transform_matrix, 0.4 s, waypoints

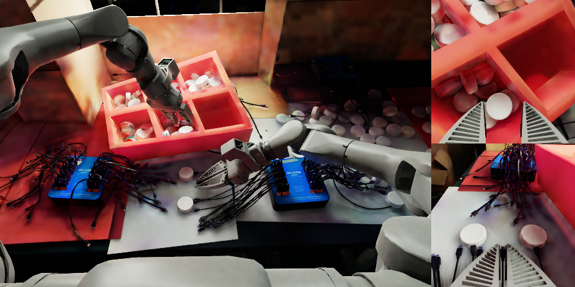R 457 21 31, -4 81 -59, 100 5 0, 8. L 631 73 139, 20 -28 -94, -39 -90 18, 56. Camera -34 -32 801, 65 0 -76, -2 -100 -2
right matrix: -0.027 0.999 -0.042 0.457 0.589 0.049 0.806 0.021 0.807 -0.003 -0.590 0.031; gripper: 0.008
left matrix: 0.899 -0.391 0.198 0.631 -0.331 -0.902 -0.277 0.073 0.286 0.183 -0.940 0.139; gripper: 0.056

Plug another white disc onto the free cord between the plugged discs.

right matrix: -0.026 0.999 -0.041 0.457 0.589 0.049 0.806 0.020 0.808 -0.003 -0.590 0.031; gripper: 0.000
left matrix: 0.899 -0.390 0.198 0.634 -0.332 -0.904 -0.270 0.073 0.285 0.177 -0.942 0.124; gripper: 0.058
